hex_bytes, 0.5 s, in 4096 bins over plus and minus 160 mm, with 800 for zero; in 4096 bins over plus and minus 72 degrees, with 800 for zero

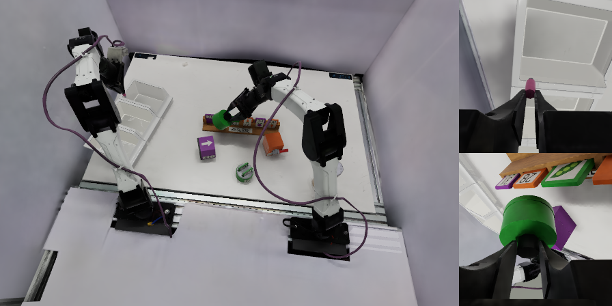R 17 768 570, -61 79 11, 63 56 -54, 25. L -418 767 689, 15 93 34, 98 -8 -20, 12. Camera 891, 2 88 47, 100 -2 0

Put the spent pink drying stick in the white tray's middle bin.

8FAB1583A60E9F2AAEFFF8048057FF7FF8017FFFFF
